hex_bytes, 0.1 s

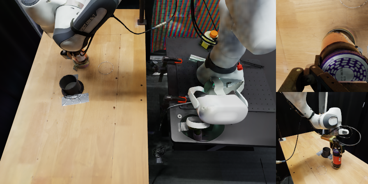R -289 644 559, 2 96 27, -7 27 -96, 72. Camera 761, 1 89 46, 100 -1 0

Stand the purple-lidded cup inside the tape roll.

7FC8237F7800800800A0D
